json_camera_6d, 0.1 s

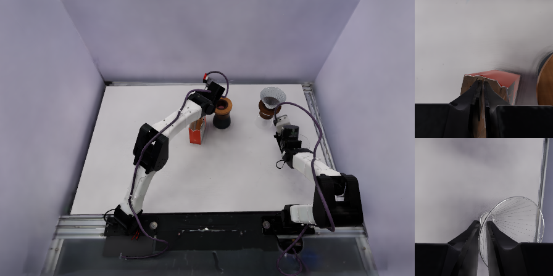R 361 26 1016, 26 -29 92, 89 -30 -34, 7. L -44 -138 1050, -21 -30 93, 95 18 27, 1. Camera 953, 0 -51 -86
{"right": {"position": [0.361, 0.026, 1.016], "rotation": [-0.373, -0.911, -0.178, 0.891, -0.298, -0.342], "gripper": 0.007}, "left": {"position": [-0.044, -0.138, 1.050], "rotation": [0.250, -0.937, -0.245, 0.946, 0.182, 0.269], "gripper": 0.001}}

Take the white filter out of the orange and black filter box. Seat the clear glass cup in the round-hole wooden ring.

{"right": {"position": [0.361, 0.026, 1.016], "rotation": [-0.373, -0.911, -0.178, 0.892, -0.299, -0.340], "gripper": 0.000}, "left": {"position": [-0.041, -0.147, 1.032], "rotation": [0.245, -0.934, -0.260, 0.948, 0.175, 0.267], "gripper": 0.000}}
